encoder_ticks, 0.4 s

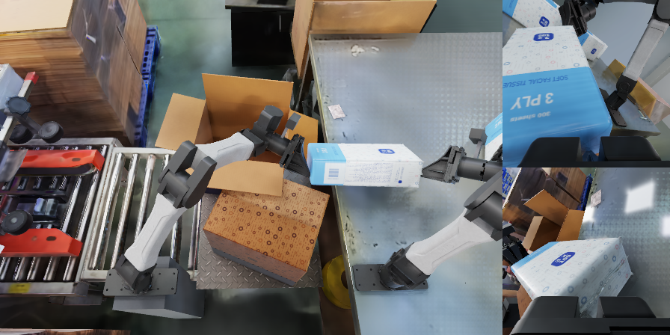R joints -48 106 77 -75 -58 -55, 268 -461 440, 54 67 -51, 21 -70 -69, 0. L joints -42 142 106 7 75 -10, 289 -132 410, -47 -87 -13, -73 31 61, 0. Camera -122 46 1212, 48 -1 -88, -2 -100 0
1502,3260,2919,1192,1390,1427,0,1572,3662,3254,2124,2898,1939,0

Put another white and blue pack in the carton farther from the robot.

1543,3264,2938,1165,1294,1429,0,1573,3634,3266,2157,2874,1946,0
